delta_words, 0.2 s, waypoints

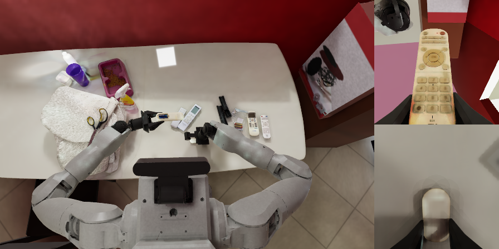R 78 1281 329, -28 96 -3, -11 0 99, 28. L -115 1049 383, 96 -22 19, -20 -1 98, 44. Camera 1302, 1 95 31, 100 -1 0

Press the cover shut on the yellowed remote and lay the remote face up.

R up 26 away 2 tipaway 0 close 28 L right 0 tipaway 0 close 44
